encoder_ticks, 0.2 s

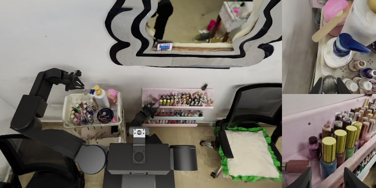R joints -14 -11 35 -76 28 -80 38, 449 -125 67, 70 -69 -18, -70 -71 0, 39. L joints 108 -66 -104 71 113 -75 -67, 426 352 345, 11 -63 -77, -99 -17 0, 16. Camera -171 -1 1218, 53 -1 -85, 1 -100 1
1884,1917,2451,1179,2369,1133,2480,39,3272,1292,868,2858,3328,1191,1280,16

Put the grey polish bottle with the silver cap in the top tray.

1885,1917,2451,1179,2371,1133,2480,40,3272,1292,868,2858,3328,1191,1280,0
